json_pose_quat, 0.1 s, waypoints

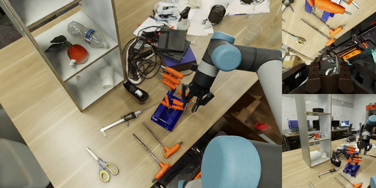R 359 -136 263, -23 61 -76, -76 -60 -25, 30. Camera 214 228 1048, 36 -28 -89, -64 -76 -2
{"arm": {"position": [0.359, -0.136, 0.263], "rotation": [0.249, -0.861, 0.372, 0.240], "gripper": 0.030}}

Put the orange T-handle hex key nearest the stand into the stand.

{"arm": {"position": [0.324, -0.085, 0.256], "rotation": [0.207, -0.908, 0.312, 0.188]}}
